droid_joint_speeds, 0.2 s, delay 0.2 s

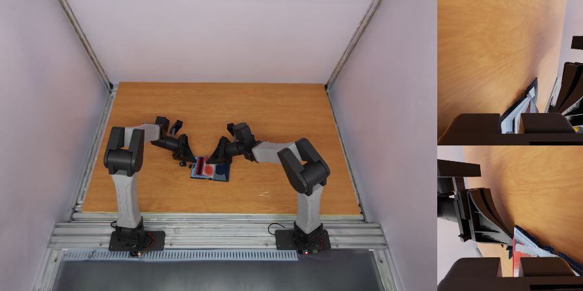R joints 32 115 61 12 -43 58, 298 45 53, 11 86 -49, -6 -49 -87, 0. L joints -8 126 76 -36 60 -3, 323 111 14, -8 -86 -50, -7 -49 87, 0. Camera -141 14 947, 50 -1 -86, -1 -100 1

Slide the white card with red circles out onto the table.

[0.06, 0.12, 0.07, 0.02, 0.06, 0.04, 1.00, 0.00, 0.00, 0.00, 0.00, 0.00, 0.00, 1.00]
